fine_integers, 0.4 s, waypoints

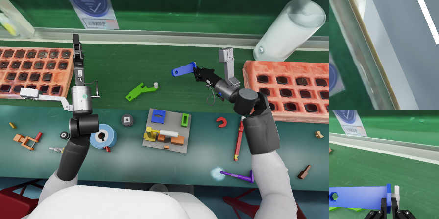R 554 -151 197, 72 56 -42, 48 -83 -27, 7. L 508 258 389, 95 12 28, -22 -37 90, 70. Camera 142 -32 841, 33 1 -94, 4 -100 0
55441,-15143,19681,-22585,-4024,-12978,673,50839,25762,38906,11721,9419,17141,7040

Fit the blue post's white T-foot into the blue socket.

55432,-15148,19684,-22590,-4010,-12962,0,56309,17792,31562,11502,14214,10787,7040
